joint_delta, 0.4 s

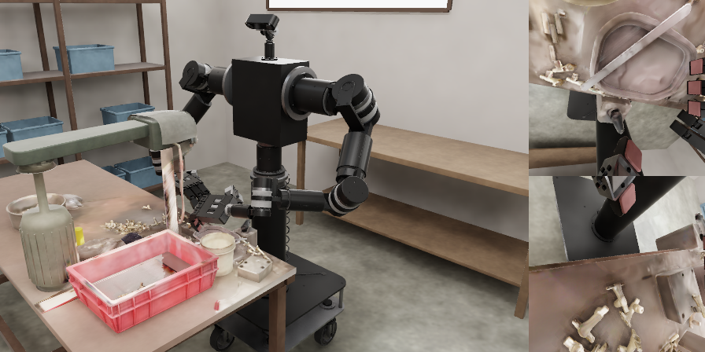R joints 112 -56 -127 -81 -45 -58 88, 291 -198 54, -70 67 -25, 70 59 -41, 117, tips -37 84 168, 64 209 226, 63 236 200, 60 255 168. L joints 44 72 134 72 70 57 36, 391 107 131, -81 -58 2, -37 55 75, 109, tips -31 -93 164, 34 -209 206, 29 -233 180, 29 -251 149. Torso joints 17. Base. Camera 1498 1409 924, -67 -66 -34, -70 71 0

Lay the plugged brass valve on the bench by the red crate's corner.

R515511491499502476526500t500500499i500500500m500500500r500500500 L517491496530520476462501i502499501m502499501r501498501
